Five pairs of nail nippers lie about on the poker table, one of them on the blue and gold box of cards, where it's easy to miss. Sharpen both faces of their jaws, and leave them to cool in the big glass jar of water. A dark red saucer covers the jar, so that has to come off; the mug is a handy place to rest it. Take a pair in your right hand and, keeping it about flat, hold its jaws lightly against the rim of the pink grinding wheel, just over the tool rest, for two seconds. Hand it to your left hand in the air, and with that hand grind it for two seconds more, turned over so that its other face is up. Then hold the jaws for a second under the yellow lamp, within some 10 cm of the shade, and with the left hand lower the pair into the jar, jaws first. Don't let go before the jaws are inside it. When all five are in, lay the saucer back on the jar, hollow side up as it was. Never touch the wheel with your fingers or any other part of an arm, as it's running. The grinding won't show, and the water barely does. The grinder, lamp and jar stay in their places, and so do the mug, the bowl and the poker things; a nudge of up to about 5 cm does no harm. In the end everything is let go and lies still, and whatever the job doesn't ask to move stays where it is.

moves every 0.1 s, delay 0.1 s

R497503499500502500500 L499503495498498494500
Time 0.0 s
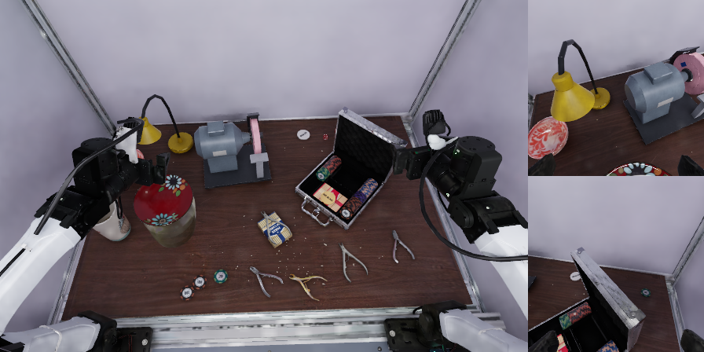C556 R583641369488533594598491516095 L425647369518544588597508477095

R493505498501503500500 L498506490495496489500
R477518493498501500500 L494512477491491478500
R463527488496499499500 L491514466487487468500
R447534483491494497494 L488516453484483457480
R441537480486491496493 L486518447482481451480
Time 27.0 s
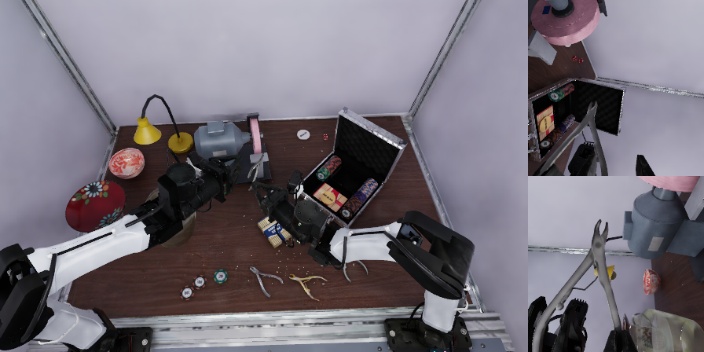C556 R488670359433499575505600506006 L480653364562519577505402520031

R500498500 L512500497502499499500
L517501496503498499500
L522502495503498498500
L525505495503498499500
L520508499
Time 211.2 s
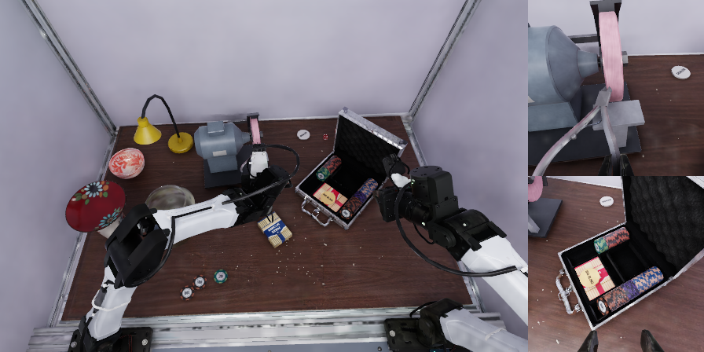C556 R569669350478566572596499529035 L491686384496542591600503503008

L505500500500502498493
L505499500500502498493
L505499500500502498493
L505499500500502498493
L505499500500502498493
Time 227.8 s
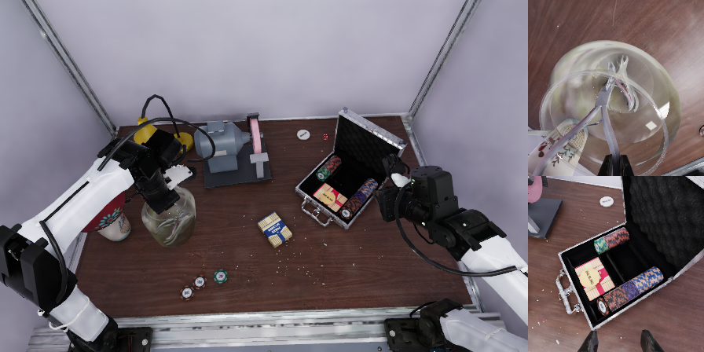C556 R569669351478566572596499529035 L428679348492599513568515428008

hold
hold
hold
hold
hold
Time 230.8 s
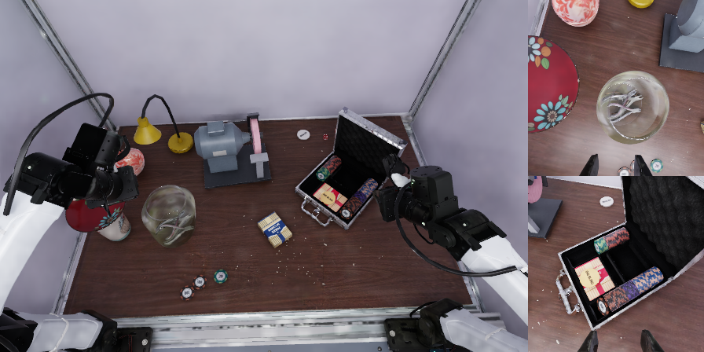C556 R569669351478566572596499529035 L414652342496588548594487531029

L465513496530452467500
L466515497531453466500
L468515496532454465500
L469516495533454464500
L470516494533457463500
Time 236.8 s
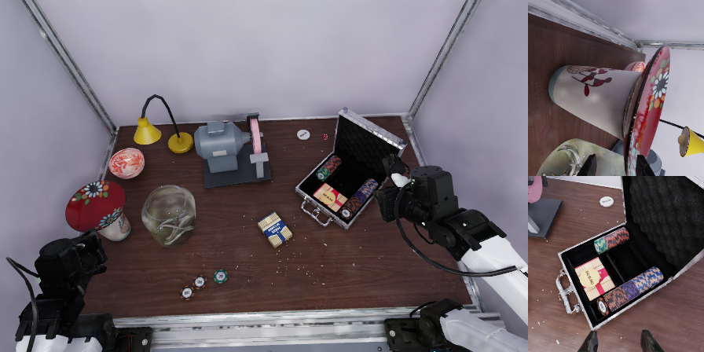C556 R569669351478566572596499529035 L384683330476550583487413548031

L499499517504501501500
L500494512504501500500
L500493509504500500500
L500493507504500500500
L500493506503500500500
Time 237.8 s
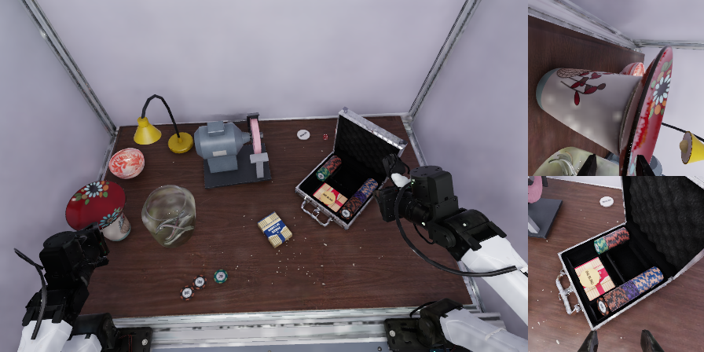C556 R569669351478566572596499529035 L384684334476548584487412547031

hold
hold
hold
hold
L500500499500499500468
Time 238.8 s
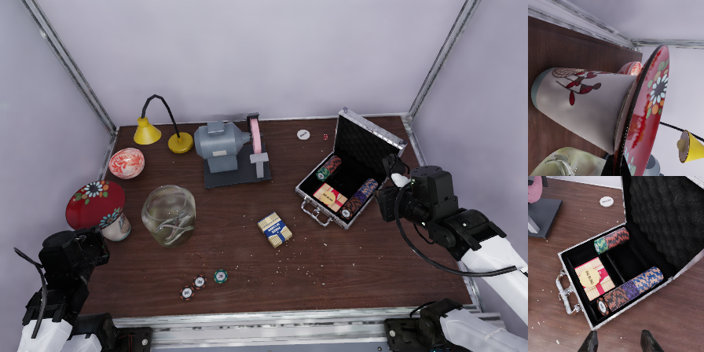C556 R569669351478566572596499529035 L384684335476547585488412546004

hold
hold
hold
hold
hold
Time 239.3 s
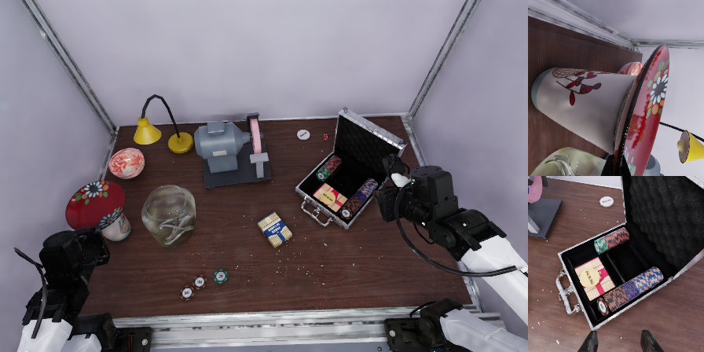C556 R569669351478566572596499529035 L384684335476547585488412546004

hold
L500499498499500500497
L500497498498500500497
L500488498
L500479498497500499497
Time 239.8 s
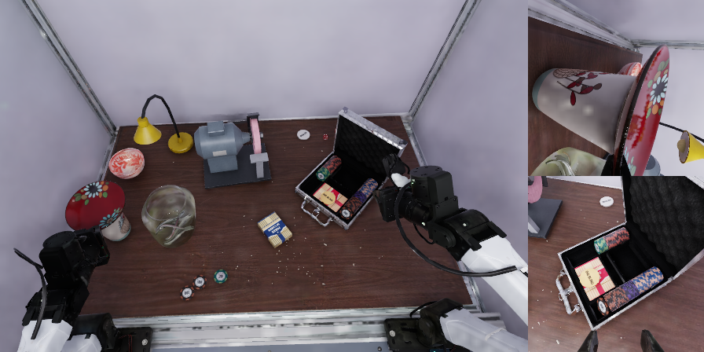C556 R569669351478566572596499529035 L384684334476548585488412546004

L501467499498501500497
L502457502
L504446505504505500497
L506439508506508500497
L518443510507514499497
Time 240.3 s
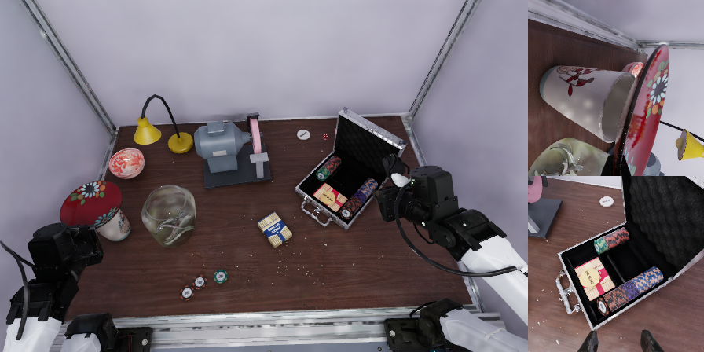C556 R569669351478566572596499529035 L384676332477554581487416552004

L530450512507520500497
L548463513507527500497
L562471513508533500497
L571474514509538499497
L572474514510538499497
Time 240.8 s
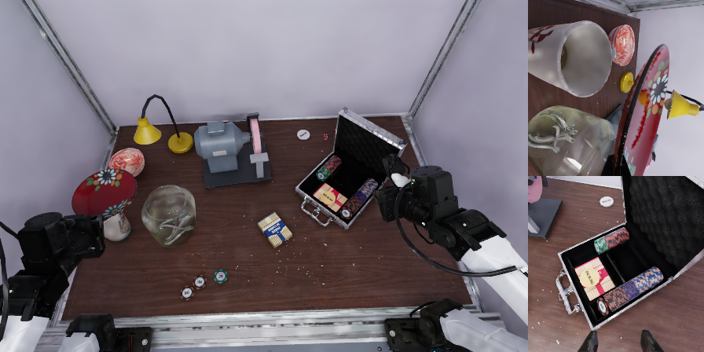C556 R569669351478566572596500529035 L397667334498554584498416554004

L565478515511536498497
L561480516513534497497
L544484515514527497497
L529491513513522497497
L517492510512515497497
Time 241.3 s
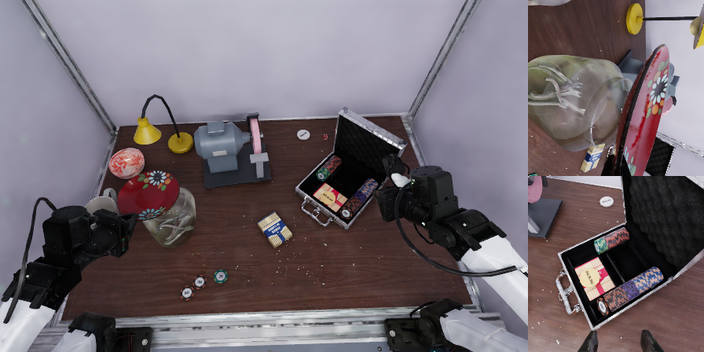C556 R569669351478566572596500529035 L416670336528556578517417554004

L512487510511511497497
L508480512512507497497
L508476512512506498497
L508476512512505498497
L507478511511505498497
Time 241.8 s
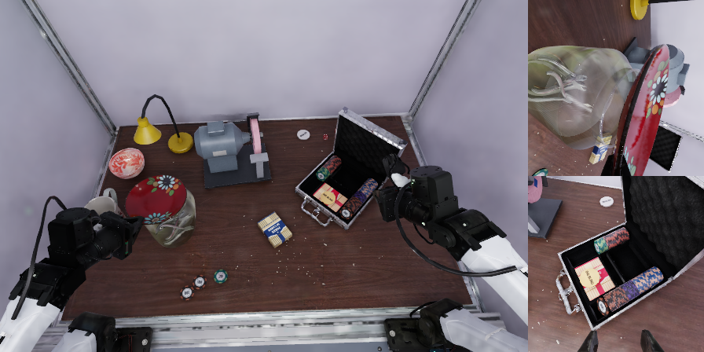C556 R569669351478566572596500529035 L417674336533557575520418553004

L507477511512505498497
L507477511512505498497
L506478511511504497497
L505481510509503498497
L503485508507501498497
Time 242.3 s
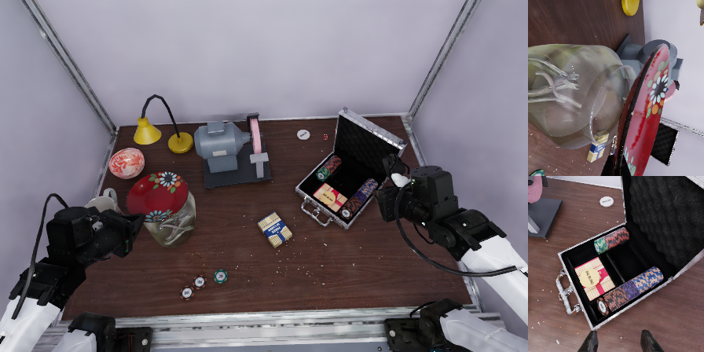C556 R569669351478566572596500529035 L419671337536553577521415548004

L502489505505501499497
L501491503504500499497
L500494501
L499496500
hold
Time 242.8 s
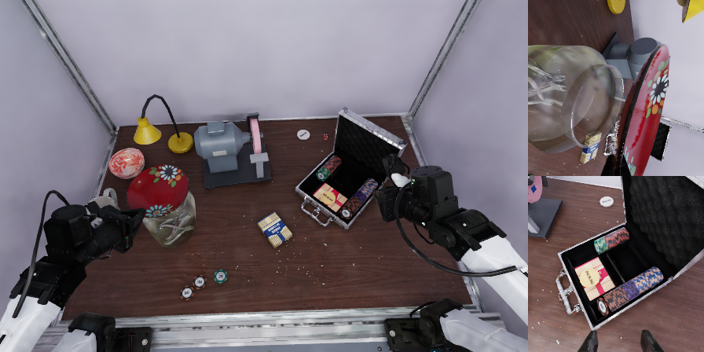C556 R569669351478566572596500529035 L419668339538548579521412544004

hold
hold
L499502501
L499504501
L499511501500499500497
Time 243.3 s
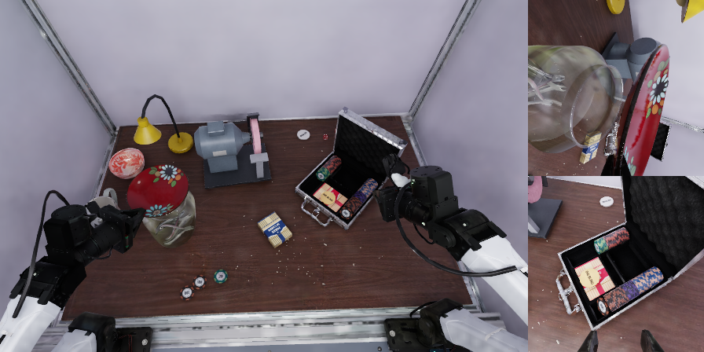C556 R569669351478566572596500529035 L419668339538548579521412543004

L499517501
L499526501
L499534499
L498530499
L498524499
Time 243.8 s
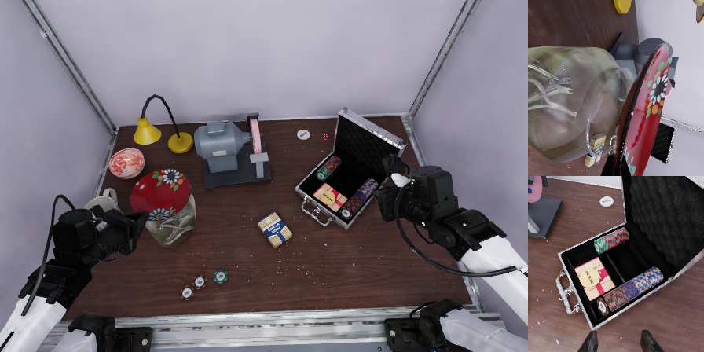C556 R569669351478566572596500529035 L419675339538549579521413544004

L499516500
L499513500
L499511499500499500497
L499510498
L499509498
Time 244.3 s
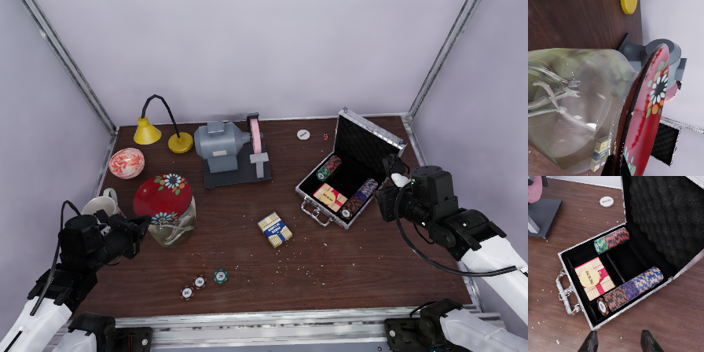C556 R569669351478566572596500529035 L419679339538548579521412543004

L499509498
L499509498
L499510498
L499510497
L499509498
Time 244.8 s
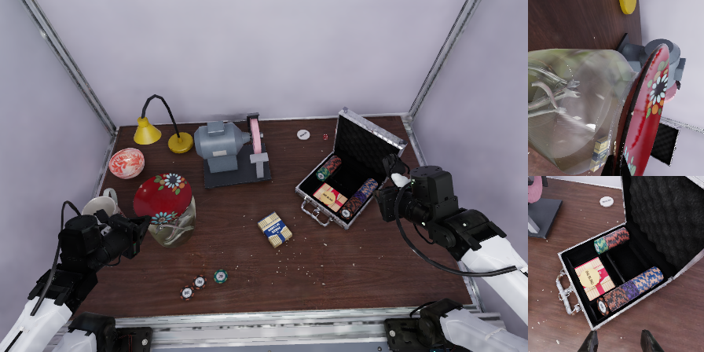C556 R569669351478566572596500529035 L419680339538548579520412543004

L499506498
L499505499
L499505499
L499505498
L499505498
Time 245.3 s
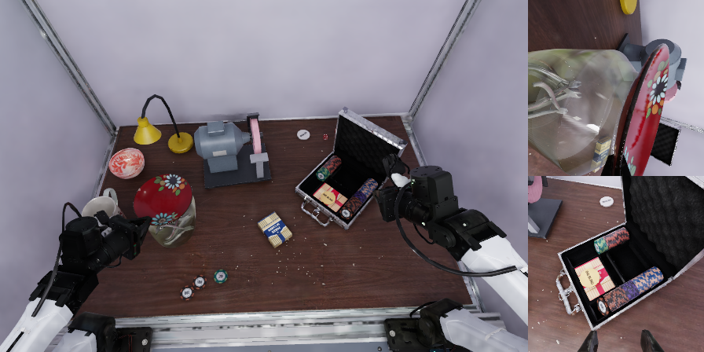C556 R569669351478566572596500529035 L419680339538547580520412542004

L499505498
L498505499
L499505499
L499504499
L499503498
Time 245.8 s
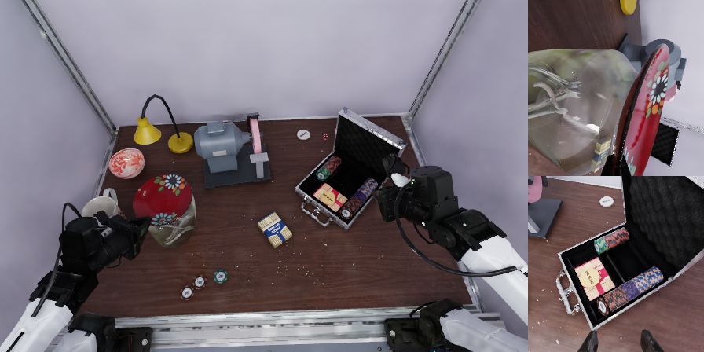C556 R569669351478566572596500529035 L419680339538547580520412542004

L499503498
L499503499
L499504499
L499503499
L500503499
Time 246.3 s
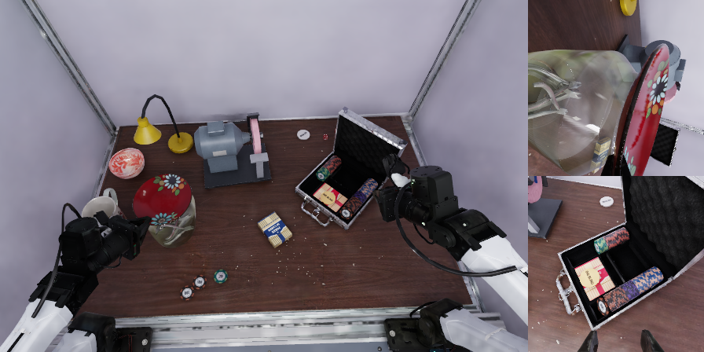C556 R569669351478566572596500529035 L419680339537547580520412542004

L500503498
L500502498
L500502499
L500502498
L500502498
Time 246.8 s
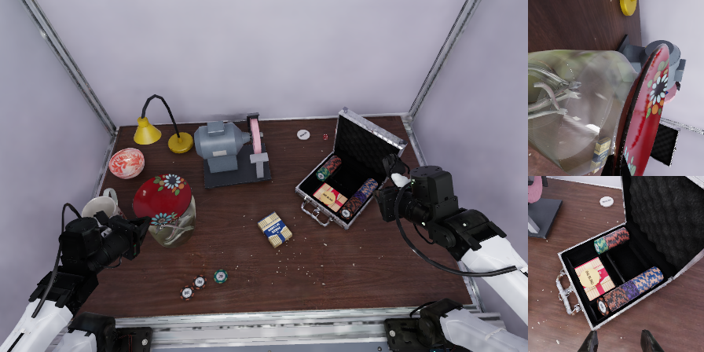C556 R569669351478566572596500529035 L419680339537547580520412542004

L499502499498500500529
L500502499498501500529
L501502499499501500524
L501498501
L501496502
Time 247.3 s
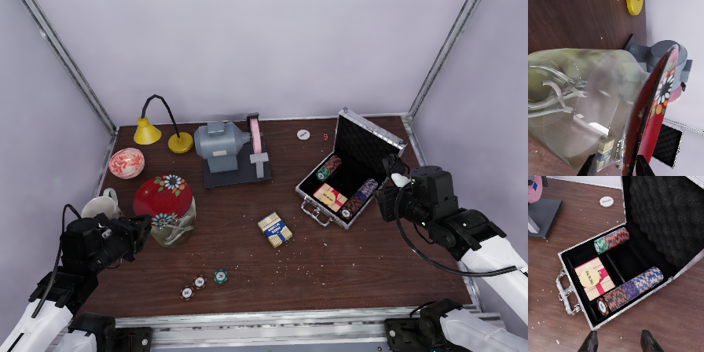C556 R569669351478566572596500529035 L419682338537549579520413545031

L501496502
L501496502
L501496502
L501497502
L501498500500501500500
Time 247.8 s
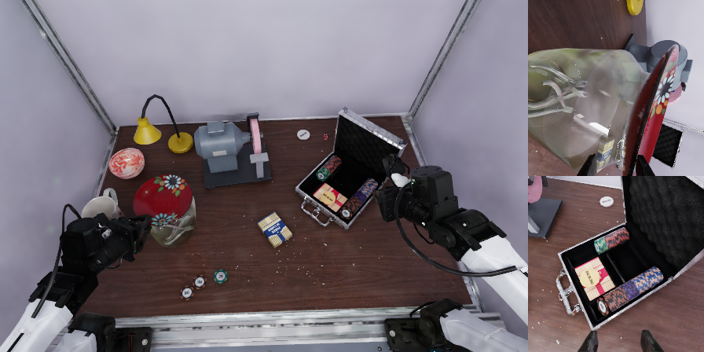C556 R569669351478566572596500529035 L419682338537549579520413545031

L501499498
L498497490499502500500
L495495482498502500500
L492488474497502500500
L491481469498503501500
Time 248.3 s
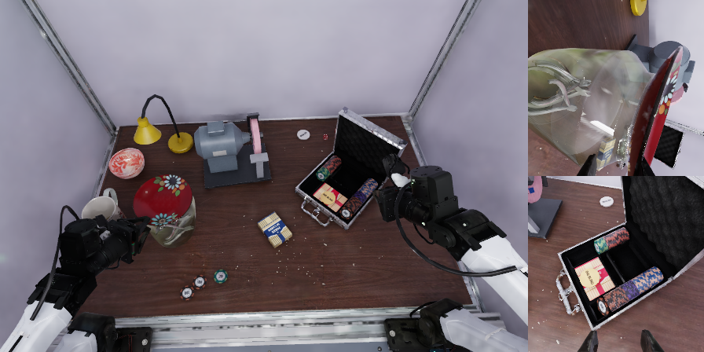C556 R569669351478566572596500529035 L418682336537550578519414546031

L492472469497504501500
L493469470496504501500
L494465472496504501500
L496461473497504501500
L498465478498504501500
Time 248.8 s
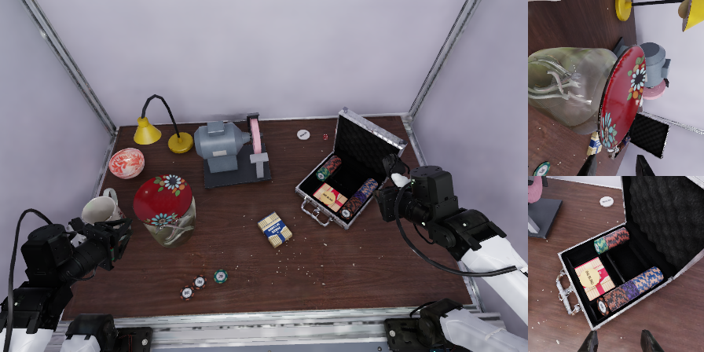C556 R569669351478566572596500529035 L413667328536548580519412544031

L499471482498503501500
L501486488498503501500
L502496492497503501500
L502503495497503500500
L502503496497503500500
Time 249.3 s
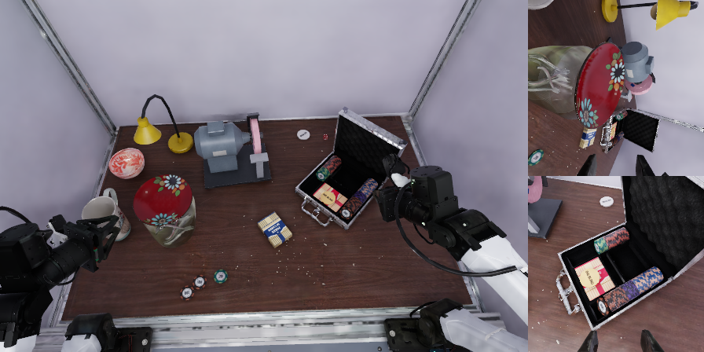C556 R569669351478566572596500529035 L412656325536546581519411542031

L502501496498502500500
L503500496498503501500
L504500496499503501500
L503499497
L503500498
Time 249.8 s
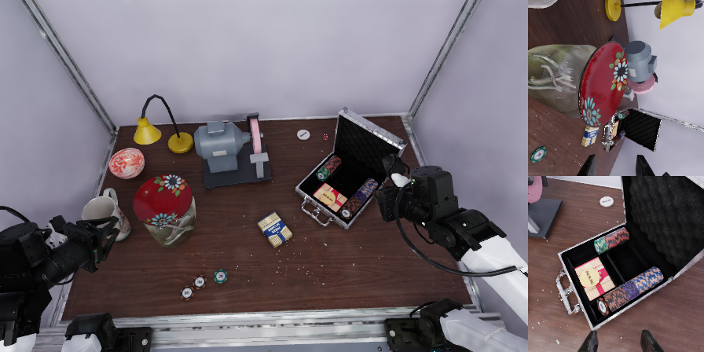C556 R569669351478566572596500529035 L411657324536548580519412543031

L501500499
hold
hold
hold
hold
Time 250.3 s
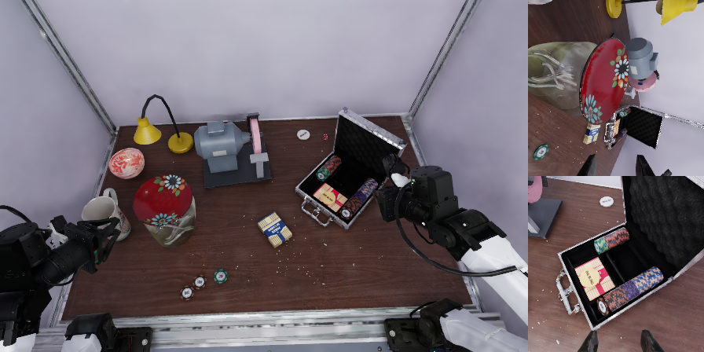C556 R569669351478566572596500529035 L412657324537548579520412543031

hold
hold
hold
hold
hold
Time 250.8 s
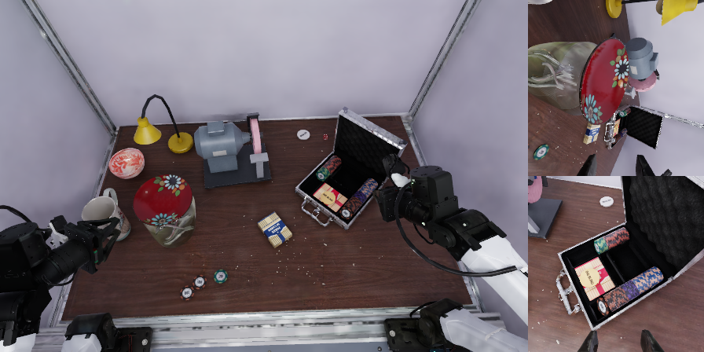C556 R569669351478566572596500529035 L412657324537548579521412543031

hold
hold
hold
hold
hold
